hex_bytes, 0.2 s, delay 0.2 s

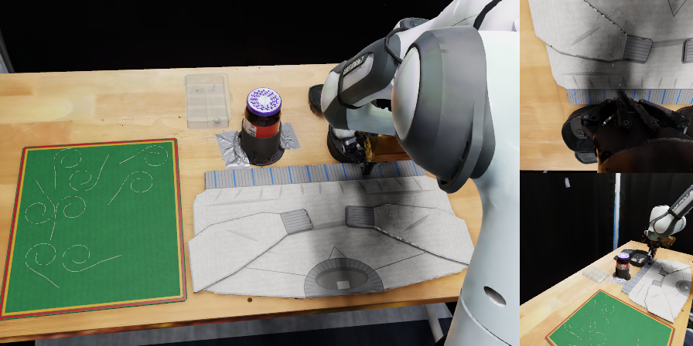R 274 827 613, 0 100 -2, -99 0 -11, 1. Camera 856, 6 81 58, 100 -8 0

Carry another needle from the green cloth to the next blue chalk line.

8057FD7F88008077FCFFF
